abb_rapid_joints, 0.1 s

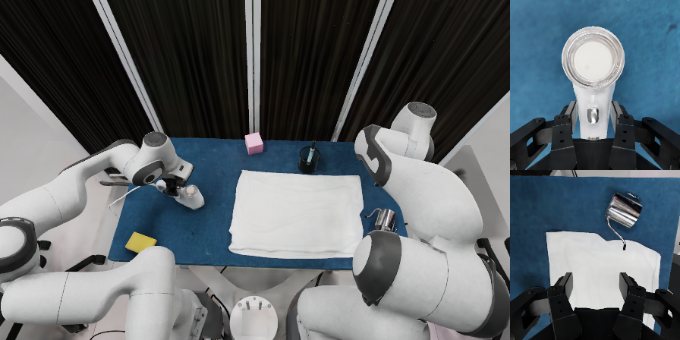R joints 3 -12 -22 -135 -5 124 27, 442 -411 271, 0 0 -100, -100 -4 0, 55. L joints -82 -62 95 -141 75 114 21, 440 329 97, -1 1 -100, -97 26 1, 39. Camera -94 -24 1147, 52 4 -85, 6 -100 -1
T_ROB_R: MoveAbsJ [2.9,-12.1,-22.2,-135.5,-5.5,123.9,26.7], vmax, fine, tool0;
T_ROB_R: g_MoveTo 55.2;
T_ROB_L: MoveAbsJ [-82.0,-61.7,94.7,-140.9,74.8,113.7,21.5], vmax, fine, tool0;
T_ROB_L: g_MoveTo 39.2;

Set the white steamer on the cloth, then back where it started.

T_ROB_R: g_MoveTo 55.0;
T_ROB_L: MoveAbsJ [-83.1,-62.5,96.5,-140.9,76.3,115.2,22.2], vmax, fine, tool0;
T_ROB_L: g_MoveTo 0.3;
